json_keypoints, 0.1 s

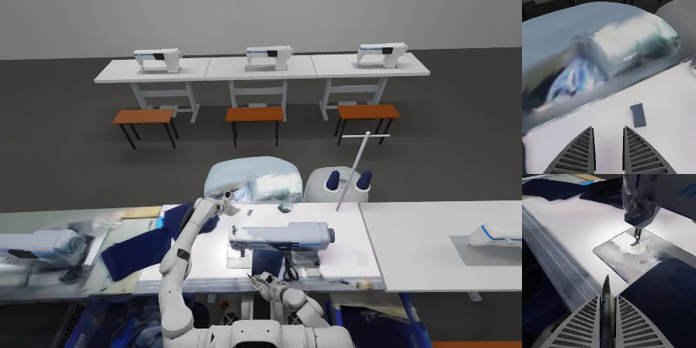R 315 31 64, 47 57 -68, 76 -65 -1, 18. L 730 153 77, 49 -26 -83, -45 -89 1, 38. Camera -70 -28 1319, 66 2 -75, 0 -100 -2
{"right": {"points": [258.6, -36.5, 145.5, 300.9, 43.6, 64.5, 329.6, 19.0, 64.1]}, "left": {"points": [671.0, 183.5, 177.1, 717.1, 126.8, 77.7, 743.1, 178.3, 77.1]}}

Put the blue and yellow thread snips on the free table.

{"right": {"points": [269.7, -7.8, 147.7, 312.5, 71.7, 67.1, 337.7, 51.3, 66.9]}, "left": {"points": [681.8, 151.8, 170.1, 729.3, 96.1, 70.7, 754.4, 148.2, 70.4]}}
